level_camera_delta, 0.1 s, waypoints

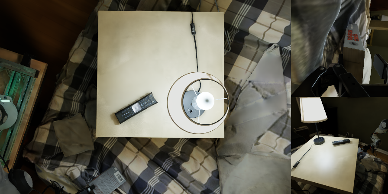R -274 1844 -377, 83 26 49, 22 -97 14, 52. Camera 1895, 0 100 6, 100 0 0

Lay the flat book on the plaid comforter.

R501494502501499498501
